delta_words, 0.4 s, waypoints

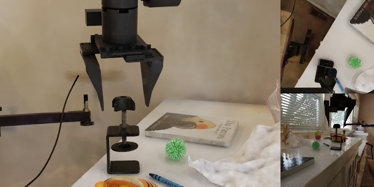R -25 131 556, -2 98 22, 97 -3 24, 71. Camera 253, 0 21 98, 100 0 0

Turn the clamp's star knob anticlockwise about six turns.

R left 7 up 2 away 3 tipaway 1 cw 27 tipleft 2 open 1
